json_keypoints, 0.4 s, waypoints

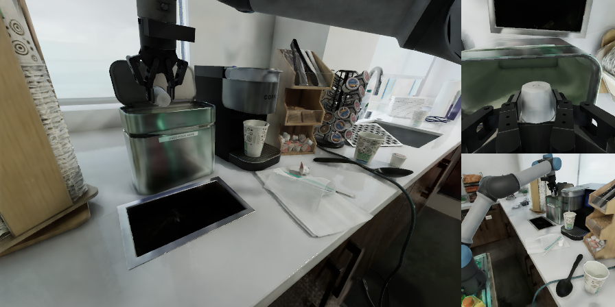R 762 350 252, 18 1 -98, -8 100 0, 38. Camera 264 484 324, 73 -53 -42, -57 -82 5
{"arm": {"points": [740.8, 348.0, 370.0, 764.5, 320.7, 252.0, 760.0, 378.5, 252.0]}}

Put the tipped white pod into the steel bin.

{"arm": {"points": [770.8, 352.6, 212.8, 758.5, 341.8, 93.5, 757.0, 361.8, 93.5]}}
